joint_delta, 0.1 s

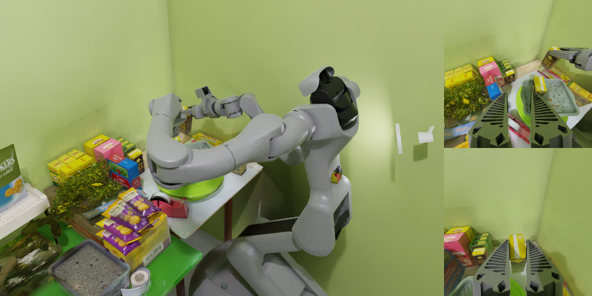R joints -60 12 -17 -126 13 -70 -42, 667 -141 319, 89 -17 -42, -19 -98 0, 44. L joints -19 76 84 -128 -117 47 34, 572 130 334, 58 -34 -74, -51 -86 0, 61. Camera -368 1018 1163, 48 -67 -56, -81 -58 0

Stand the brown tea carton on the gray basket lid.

R465481484445530480474493 L500500500500500500500501
